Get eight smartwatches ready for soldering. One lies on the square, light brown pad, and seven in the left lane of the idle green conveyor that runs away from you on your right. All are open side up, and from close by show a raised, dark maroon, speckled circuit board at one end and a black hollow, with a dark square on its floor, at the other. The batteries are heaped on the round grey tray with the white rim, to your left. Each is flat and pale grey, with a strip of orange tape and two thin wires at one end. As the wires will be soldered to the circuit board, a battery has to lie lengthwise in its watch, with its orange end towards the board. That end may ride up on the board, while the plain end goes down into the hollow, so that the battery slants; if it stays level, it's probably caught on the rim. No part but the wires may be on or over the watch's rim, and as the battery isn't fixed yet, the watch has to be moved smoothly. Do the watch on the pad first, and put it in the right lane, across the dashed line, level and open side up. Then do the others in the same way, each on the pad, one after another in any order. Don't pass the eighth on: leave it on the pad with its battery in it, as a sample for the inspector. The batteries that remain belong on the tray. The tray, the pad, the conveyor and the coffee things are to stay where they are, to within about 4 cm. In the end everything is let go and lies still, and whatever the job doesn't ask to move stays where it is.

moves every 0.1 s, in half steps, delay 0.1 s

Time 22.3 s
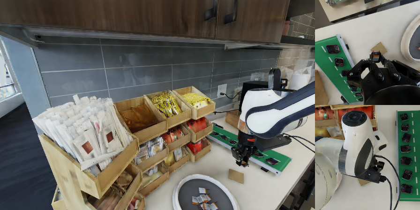C519 R592615368499600501404499473036e624486272

R689488552497506497490
R689490554497506497490
R686494555494506496490
R685496558494506496490
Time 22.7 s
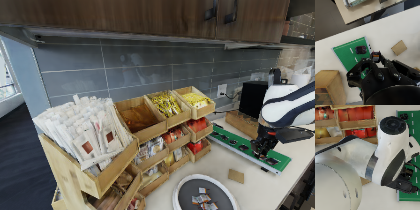C519 R618613375498600503402499480036e626486272

R661500552494504496490
R641502547491502495490
R600508533491500495490
R565514522492498497490
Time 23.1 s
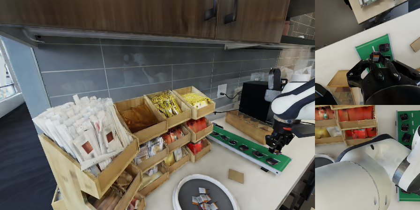C519 R640613382499600503401499485036e627486279

R537528511492496497490
R525538507495496498490
R520536507
R518532508
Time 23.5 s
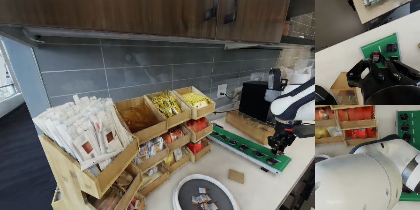C519 R644617383500600501401500485036e627486285

R516524507
R513516506
R513510506
R513506506
